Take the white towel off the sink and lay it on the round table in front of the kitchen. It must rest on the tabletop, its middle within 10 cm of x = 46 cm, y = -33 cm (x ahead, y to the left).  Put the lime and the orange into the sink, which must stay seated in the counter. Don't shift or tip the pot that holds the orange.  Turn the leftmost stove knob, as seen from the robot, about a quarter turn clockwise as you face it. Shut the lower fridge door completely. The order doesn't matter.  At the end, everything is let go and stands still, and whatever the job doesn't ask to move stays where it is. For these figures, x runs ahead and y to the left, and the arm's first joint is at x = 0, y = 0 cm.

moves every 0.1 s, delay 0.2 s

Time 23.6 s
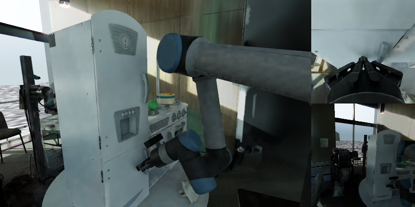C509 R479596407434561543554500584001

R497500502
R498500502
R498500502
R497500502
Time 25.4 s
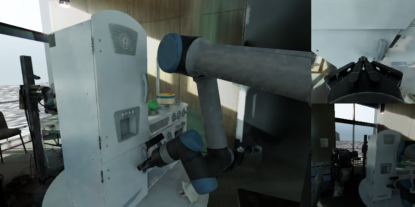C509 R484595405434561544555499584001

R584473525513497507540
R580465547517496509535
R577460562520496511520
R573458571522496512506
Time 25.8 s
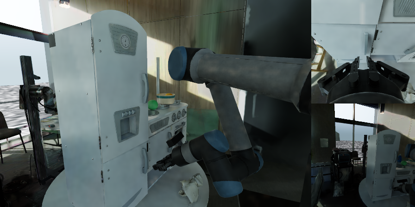C509 R504590408431555547553495584038

R571458576523495512500
R567459580523495512500
R564460583523495512500
R559461585522495512500
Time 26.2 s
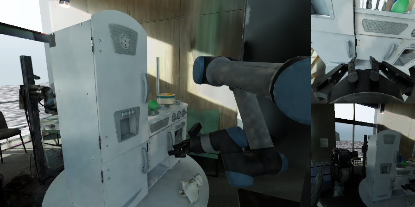C509 R521580426424539553551485584045

R555462588522496512500
R549464590521496511500
R545466592520496511500
R536468592519496510500
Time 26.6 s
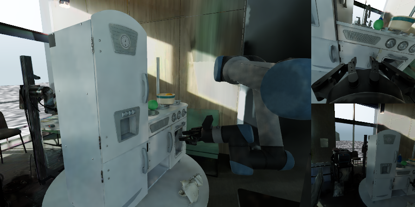C509 R536570449419518556550473582045

R529470591518496509500
R510477577514497507500
R493483564510497505500
R484490545506498503500
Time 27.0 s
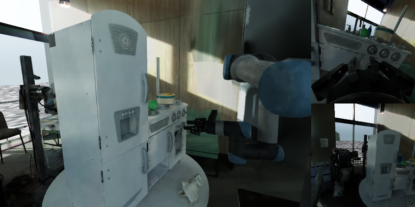C509 R543564468417505555551465579045

R480495530503499502500
R485499517
R490501509
R494503504
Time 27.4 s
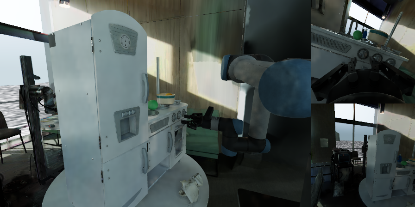C509 R539560480416500554550462578045

R497503501
R498503500
R499503499
R500503499
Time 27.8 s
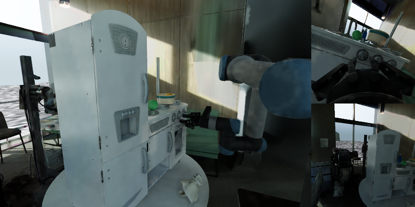C509 R538560480416500554551462578045

hold
hold
hold
hold
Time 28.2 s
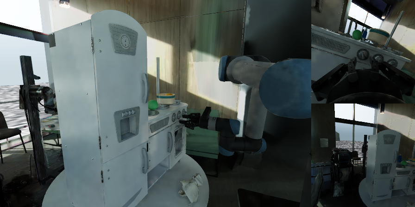C509 R538561480416500554551463578045

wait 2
R493498506502500499500
R485498511503500498500
R480498515503500498500
R477499516503500498500
R479499514
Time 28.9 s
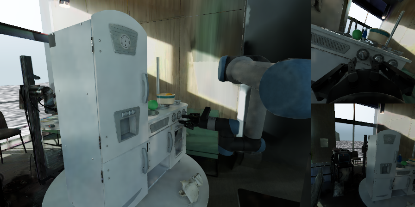C509 R536561482416500554550461577045

R481500512
R486500508
R489500506
R493500504
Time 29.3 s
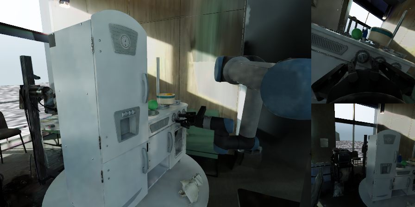C509 R531561485416500554550459577045

R495500502
R497500501500500500460
R498501501500500500460
R498501500500500500460
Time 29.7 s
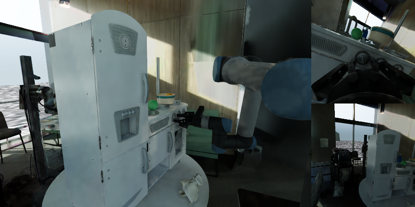C509 R530561486416500554550459577045

hold
R499500500500500500465
R500500499500500500468
R500500499500500500468
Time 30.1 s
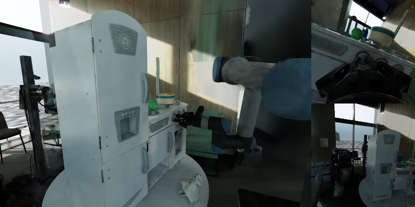C509 R530561486416500554550459577032

R500500499500500500468
hold
hold
hold
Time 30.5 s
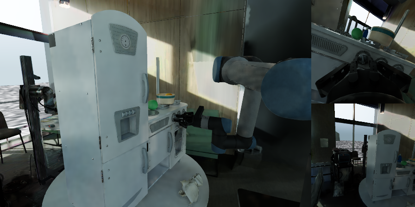C509 R530561486416500554550459577032

hold
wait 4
R500500499483500511490
R500500499465500521490
R500500499450500532490
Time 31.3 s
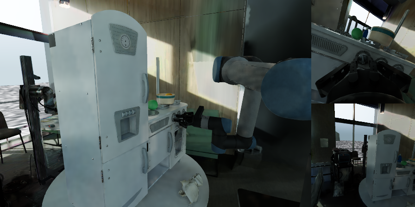C509 R530561486416500554551463578032

R500500499439500538490
R500500499433500542490
R500500499431500544490
R500500499429500545490
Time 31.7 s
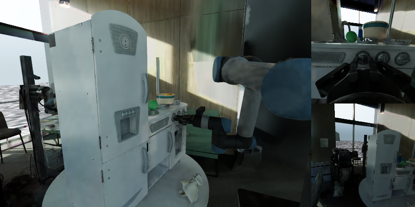C509 R530561486416500554554509584032

R499500499429500545490
R499500499437500540490
R499500499446499534490
R499500499463499524490
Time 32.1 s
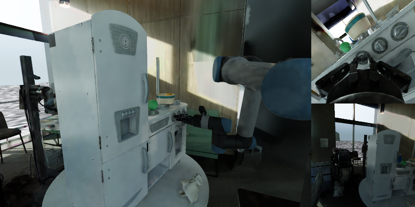C509 R530561486416500555536575555032

R499500499477499515490
R499500499487499508490
R499500499494499504490
R499500499497500502490
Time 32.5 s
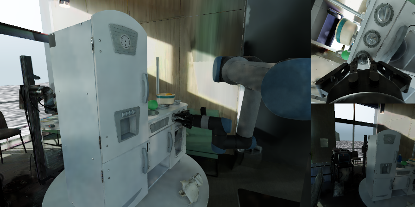C509 R530561486416500555522591535032

hold
hold
hold
hold
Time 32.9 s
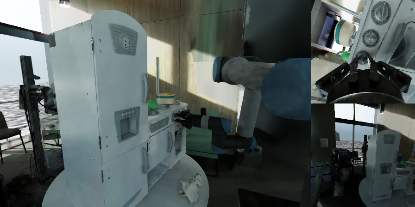C509 R530561486416500555521592533032

hold
R499500499500499500515
R499500499500499500515
R499500499500499500515
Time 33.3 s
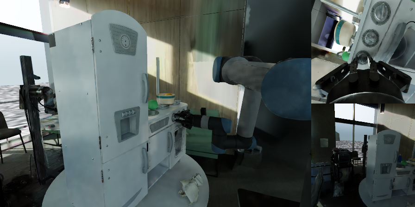C509 R530561486416500555521592533032

R499500499500499500515
R499500499500499500515
hold
hold
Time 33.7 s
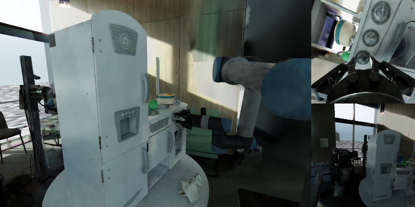C509 R530561486416500554521592533047

hold
hold
hold
hold
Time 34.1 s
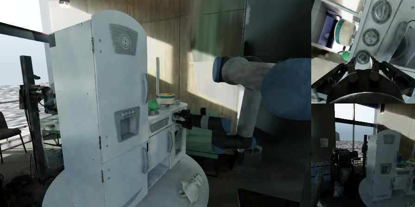C509 R530561486416500554521592533047

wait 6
R516499490
R532499480
R537482472494501492538
R538464467489501484538
R526442469483502475538
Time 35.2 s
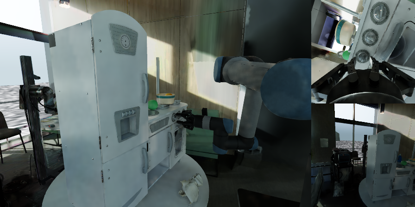C509 R534561483416501554521592532047

R515427471478502468538
R502422474475502464528
R494423475473502461514
R482432478471501459500
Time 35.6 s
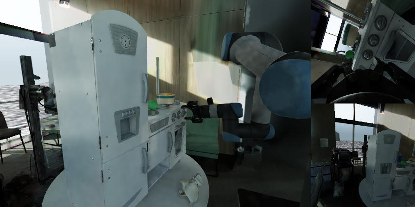C509 R540544478421530554544589515084

R474438482470501458500
R463448489470501456500
R455454495469501455500
R446462502469501454500
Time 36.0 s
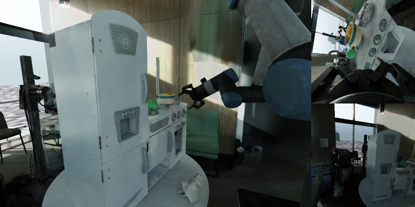C509 R535532476436564544569572495085

R439467508469501454500
R433473513470502455500
R429477517470502455500
R427484521474502460500
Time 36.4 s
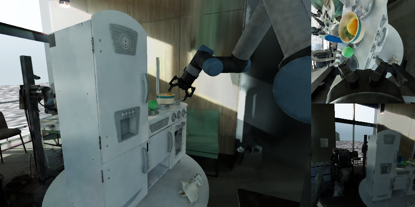C509 R521525478465591523589539479085

R427491524477501464500
R435499523484500474500
R444506523490500483500
R458508518494500491500
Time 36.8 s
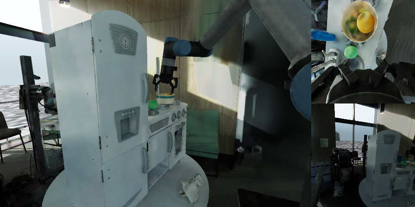C509 R505523485494600504596507473085

R469509514497500495500
R480507509
R488504505
R493502502
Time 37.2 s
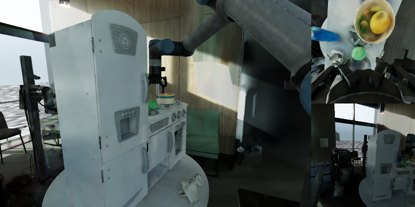C509 R497525488500600500596500473085

R497501501
hold
hold
hold
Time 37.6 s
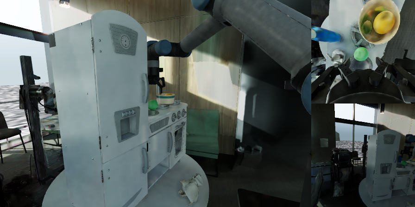C509 R495526489500600499596499473085

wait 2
R498513501
R495528502
R495538502
R496545502
R497544501
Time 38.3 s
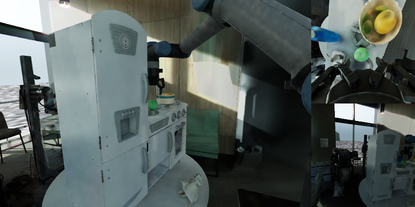C509 R494530490501600500596499473085

R498541500
R499533500
R500526499
R500518499
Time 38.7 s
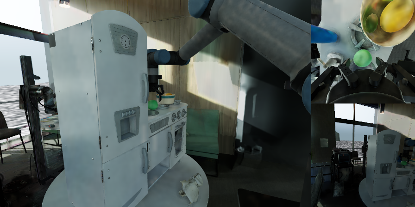C509 R494540490500600500596500473085

R500512499
R500507499500500500460
R500505499500500500460
R500503499500500500460
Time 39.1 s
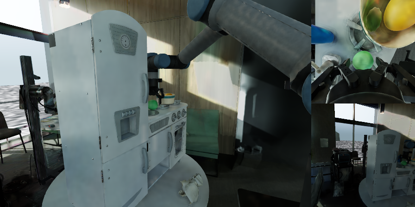C509 R494542490500600500596500473085

R500503499
R500502499500500500460
R500501499500500500460
R501500499500500500460
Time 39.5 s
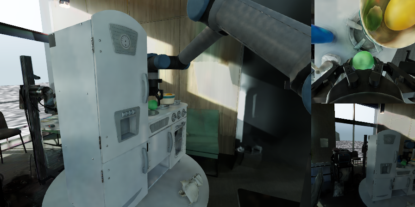C509 R494543490500600500596500473067

R501500499499500500460
hold
hold
hold
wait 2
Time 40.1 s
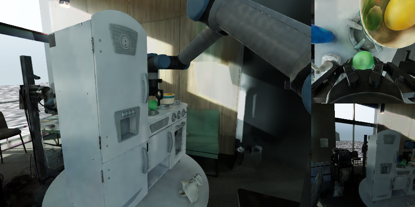C509 R494543490500600500596500473067

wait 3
R500484498501492501490
R499468497503483502490
R494465490506471503490
R489466483508461505490
R484476475509455506490
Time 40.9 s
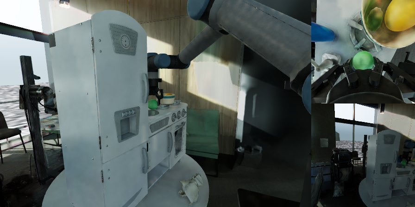C509 R493539489499600502599501484066

R480485469510451506490
R478492465510449507490
R477497463511448507490
R476501463511447507490
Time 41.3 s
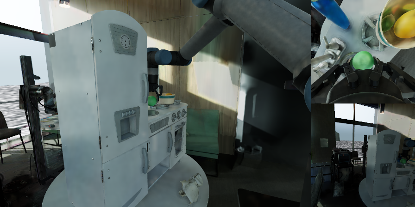C509 R490536483494600507598505518066

R476505463511447507490
R477517468511450506490
R479528472510453506490
R483538481508463505490
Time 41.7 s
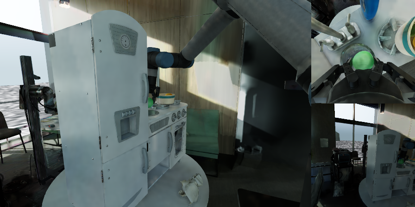C509 R484539474484598511577506563066

R487545489506471504490
R490545495504481503490
R492542499502488502490
R494535501501493502490
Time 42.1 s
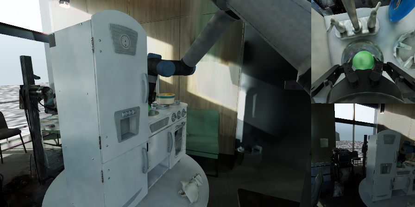C509 R481549470478597512558503581066

R494529501500496501490
R495521501
R496515501
R496508502
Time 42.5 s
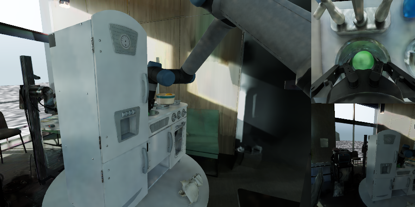C509 R480556470477597511555503584066

R497503502
R497500501
R498500500
hold
